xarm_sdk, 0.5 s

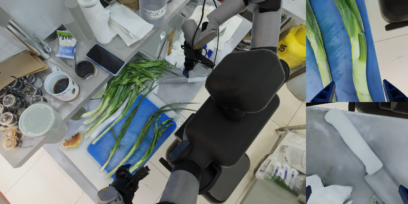R 249 -220 86, -23 -4 -97, -14 99 -1, 102. L 131 406 110, 7 -33 -94, -97 20 -14, 56. Camera 126 262 1019, 17 -19 -97, -75 -66 0
right.set_servo_cartesian([249.0, -220.2, 86.1, -179.4, -13.3, -171.9])
right.set_gripper_position(850)
left.set_servo_cartesian([130.8, 406.4, 110.2, -171.7, -18.1, -103.9])
left.set_gripper_position(462)

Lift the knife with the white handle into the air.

right.set_servo_cartesian([220.5, -193.1, 53.0, -179.3, -20.6, -140.9])
left.set_servo_cartesian([130.7, 406.4, 110.1, -171.7, -18.1, -103.9])
left.set_gripper_position(466)
